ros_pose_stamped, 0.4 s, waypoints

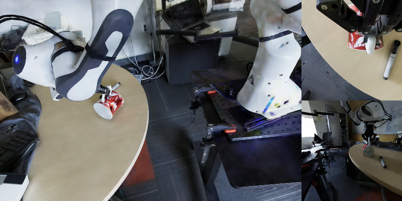R 595 -100 116, -33 -52 -79, 84 -54 0, 14. Camera 402 467 572, 2 -72 -69, -99 8 -11
pose: {position: {x: 0.5948, y: -0.1001, z: 0.1160}, orientation: {x: 0.829, y: 0.456, z: -0.285, w: 0.156}}
gripper: {position: 0.0136}

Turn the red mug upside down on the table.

pose: {position: {x: 0.5963, y: -0.1024, z: 0.1383}, orientation: {x: 0.847, y: 0.471, z: -0.214, w: 0.118}}
gripper: {position: 0.0004}
